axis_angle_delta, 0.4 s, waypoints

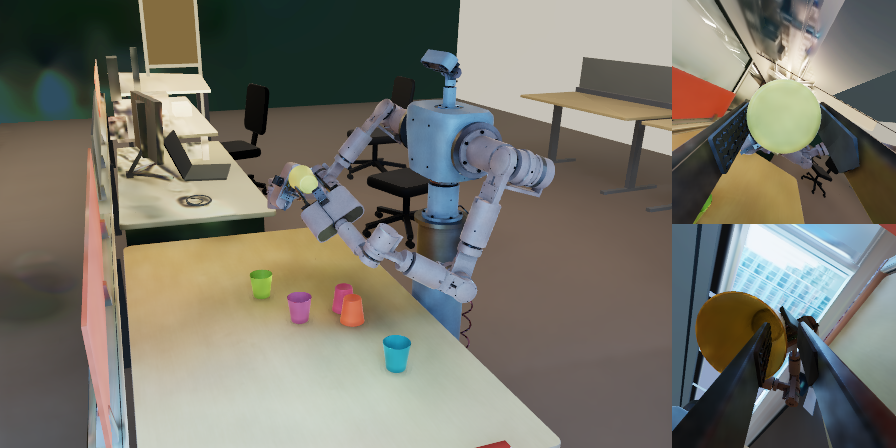R 507 28 416, 6 98 20, 49 14 -86, 25. L 490 80 443, 21 -90 38, -87 0 50, 60. Camera 992 1674 932, -33 -88 -34, -94 35 0

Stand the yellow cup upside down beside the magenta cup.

right position: -0.1 -1.8 1.2; rotation: -0.85 -0.20 0.48 0.4; gripper: 4.4
left position: 0.1 1.9 1.3; rotation: -0.88 -0.36 -0.32 0.2; gripper: 4.4
